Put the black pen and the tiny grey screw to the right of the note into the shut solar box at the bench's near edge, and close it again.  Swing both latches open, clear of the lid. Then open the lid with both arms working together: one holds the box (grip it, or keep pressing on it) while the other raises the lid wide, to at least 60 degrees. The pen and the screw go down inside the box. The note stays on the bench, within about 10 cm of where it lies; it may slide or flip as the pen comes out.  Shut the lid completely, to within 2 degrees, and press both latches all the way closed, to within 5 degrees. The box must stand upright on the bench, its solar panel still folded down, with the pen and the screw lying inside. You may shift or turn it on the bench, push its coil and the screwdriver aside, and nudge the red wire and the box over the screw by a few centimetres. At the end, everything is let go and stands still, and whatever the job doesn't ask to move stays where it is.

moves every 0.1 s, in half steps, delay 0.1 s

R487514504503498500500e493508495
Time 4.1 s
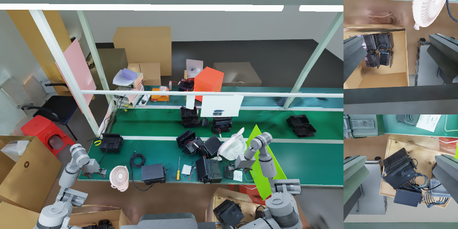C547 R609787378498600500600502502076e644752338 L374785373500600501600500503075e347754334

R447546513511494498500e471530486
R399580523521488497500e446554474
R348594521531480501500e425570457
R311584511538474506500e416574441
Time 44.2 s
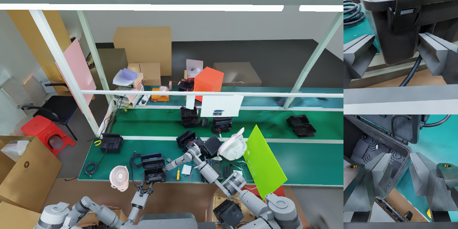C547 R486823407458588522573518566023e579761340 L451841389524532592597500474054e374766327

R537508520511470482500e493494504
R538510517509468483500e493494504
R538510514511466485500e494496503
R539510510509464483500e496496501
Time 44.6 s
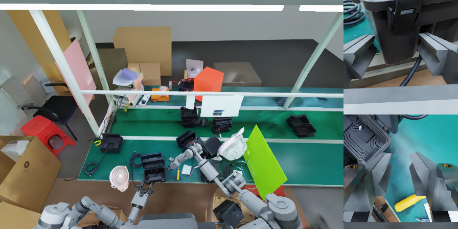C547 R494825411464591521556503583023e578759341 L451841389524532592597500474054e374766327

R538510509506464483500e493492504
R539514504505464485500e494494503
R539512504506462486500e497496503
R538512500503462486500e496494504
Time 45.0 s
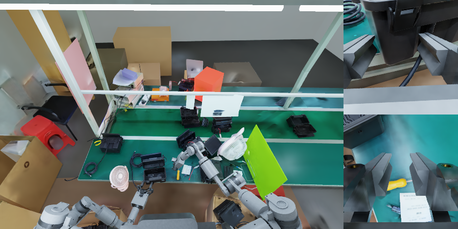C547 R502828413471594516529492595023e576758342 L451841389524532592597500474054e374766327

R537512499502462487500e493492504
R535510497502462487500e494494503
R534510493500462489500e496494504
R533510491500462492500e497496503
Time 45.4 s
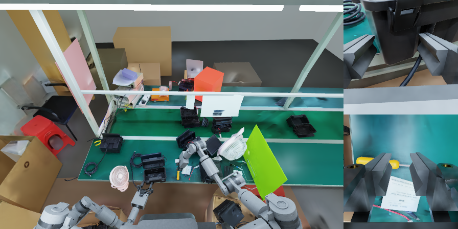C547 R510830412477597510498489599023e575757343 L451841389524532592597500474054e374766327

R532510490500464492500e496496501
R529510487499464493500e494494503
R526508487497464494500e496494504
R525506485497466494500e494492505
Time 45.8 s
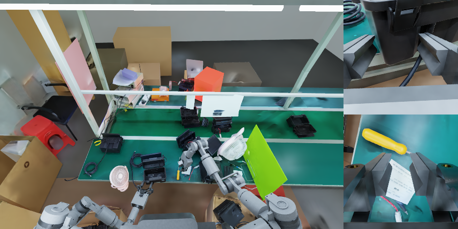C547 R517832410481598504468490594023e574756343 L451841389524532592597500474054e374766327

R522506485496468496500e496494504
R520508487497470497500e496494504
R518504487497474497500e499498501
R515502486496476498500e497496503
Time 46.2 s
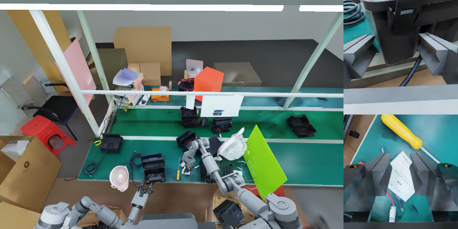C547 R522834407484599497446493584023e574754344 L451841389524532592597500474054e374766327

R515506486496476498500e499498501
R512504489497480500500e499498501
R510502491497484500500e499500499
R509502492497488500500e499500499
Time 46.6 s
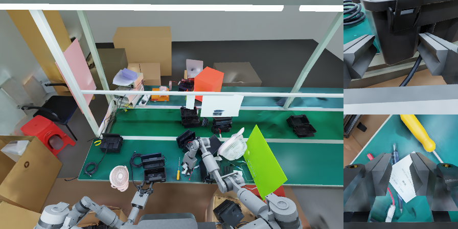C547 R525835404486599492432496574023e573754345 L451841389524532592597500474054e374766327

R505502493500492500500e500502497
R502500496e501502499
Re500500500
hold
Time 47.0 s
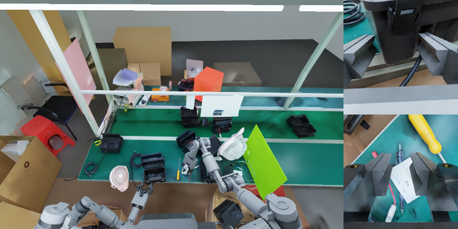C547 R526835403486599491429497570023e573754344 L451841389524532592597500474054e374766327

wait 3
R497510497497498500500
R496520496
R495524494
R493524493
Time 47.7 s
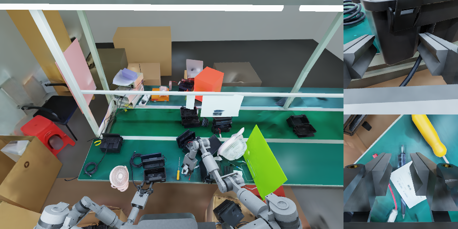C547 R525838402487599489428498570023e573753345 L451841389524532592597500474054e374766327

R495520494
R496518493499500499500
R495520494
R496518496
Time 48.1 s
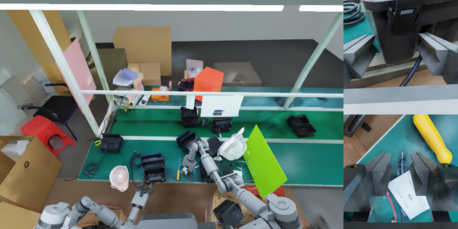C547 R524842400487598489428498570023e572754344 L451841389524532592597500474054e374766327

R500512500
R500510500
R500510500
R500510500
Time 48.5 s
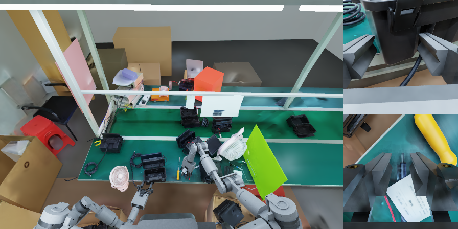C547 R523845400487598488428498570023e572754344 L451841389524532592597500474054e374766327

R501510501
R501506501
hold
R500500500500500500477
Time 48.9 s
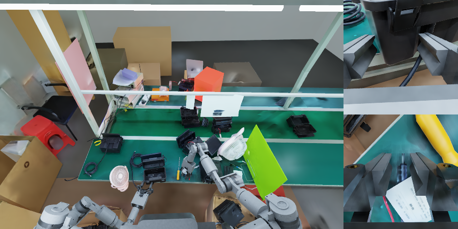C547 R523847400487598488428498570023e572753344 L451841389524532592597500474054e374766327

R500500500500500500477
R500500500500500500487
R500500500500500500489
R500500500500500500489
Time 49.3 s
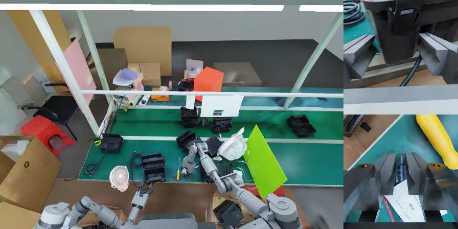C547 R523847400487598488428499570012e572753344 L451841389524532592597500474054e374766327

R500500500500500500489
R495492494
R489482488497500503490
R486480485494500505490
R488480487494500505490
R489480488496500504490
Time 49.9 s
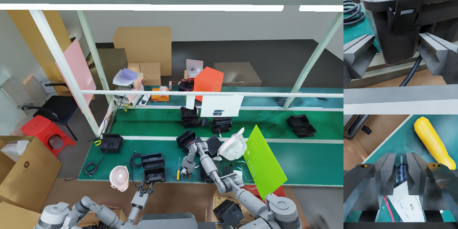C547 R522844398485598487428499570012e571754344 L451841389524532592597500474054e374766327

R489480488496500504490
R489478488494500505490
R489478488494500505490
R489476491496500504490
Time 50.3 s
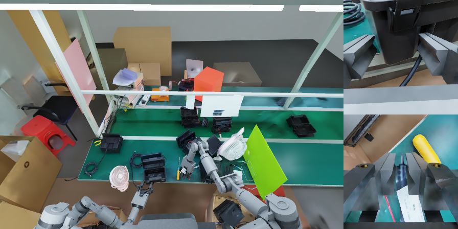C547 R520839395482597483428499570012e571753344 L451841389524532592597500474054e374766327

R490476493496500504490
R495476494
R496474496497502503490
R497474497e508496509
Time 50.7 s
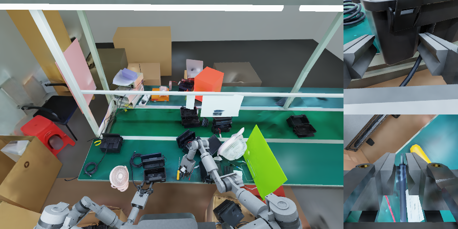C547 R518834394479596480428499570012e571753344 L451841389524532592597500474054e374766327

R499474499497500503490
R497474497
R499474499499500501490
R499474499497500503490
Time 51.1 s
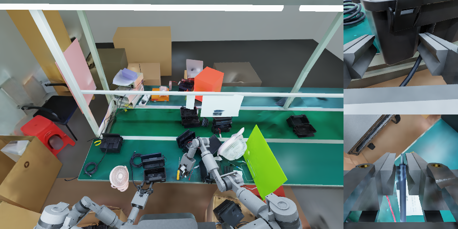C547 R517828393477595478428499569012e572752346 L451841389524532592597500474054e374766327

R499474499
R499484499
R500496500
hold
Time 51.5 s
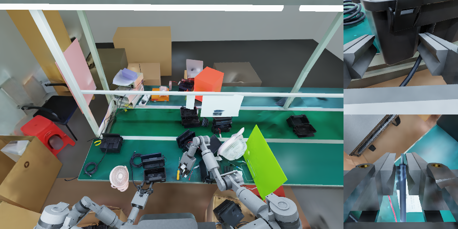C547 R516824393476594477428499569012e571752346 L451841389524532592597500474054e374766327

hold
R472500505505510506490e496512487
R408496512516528518490e492538453
R364478509520538531490e489554432
R386472494513528529490e490544439
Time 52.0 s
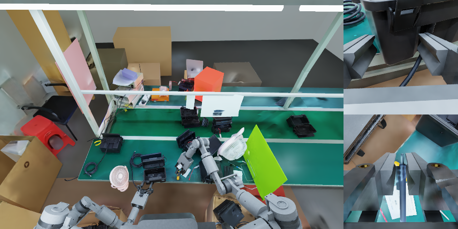C547 R504822395465593489440487579012e571755341 L451841389524532592597500474054e374766327

R451486494507512513490e497520470
R490498495
hold
hold
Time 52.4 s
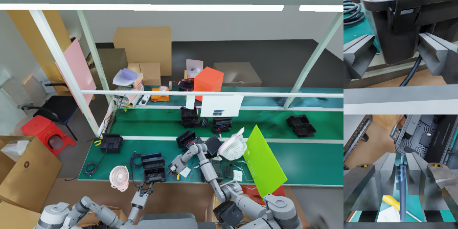C547 R492819393455589496449478583012e569760334 L451841389524532592597500474054e374766327

hold
R496500501e500498503
R487498504500504500490e497496503
R474494507500510500490e496496504
R460490510500516500490e493494507
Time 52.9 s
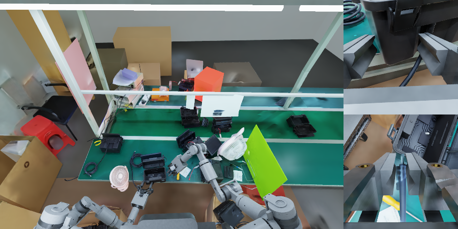C547 R491819395456590498451478585012e569760335 L451841389524532592597500474054e374766327

R450488511503518500490e491492505
R443486509503520503490e490492507
R437486509501524504490e490490509
R435486509501526504490e488488511
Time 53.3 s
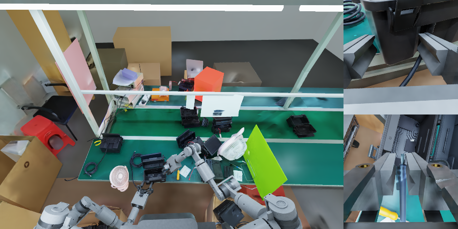C547 R480817397455589506466477591012e568758336 L451841389524532592597500474054e374766327

R433486504501526504490e488486511
R432486503501526507490e490486512
R435488503500524508490e490486512
R441490500498524510490e490486512
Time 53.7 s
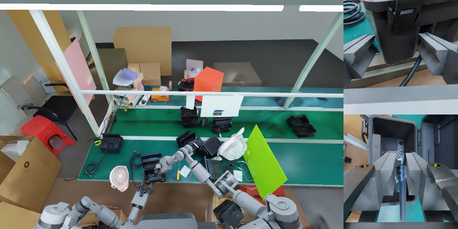C547 R466814398453587516487476596012e565756339 L451841389524532592597500474054e374766327

R446490501498524510490e491488511
R453492500498520510490e493488510
R460492498498516510490e494490508
R470496500498514507490e494490508
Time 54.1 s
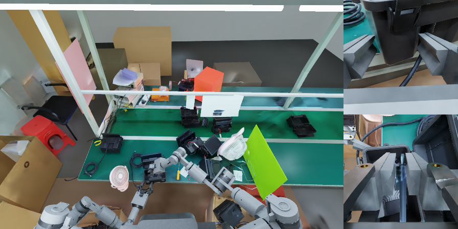C547 R454812398449583523506477597012e563753341 L451841389524532592597500474054e374766327

R477498499498510504490e494492505
R486498499e496494504
R496498501e499498501
hold
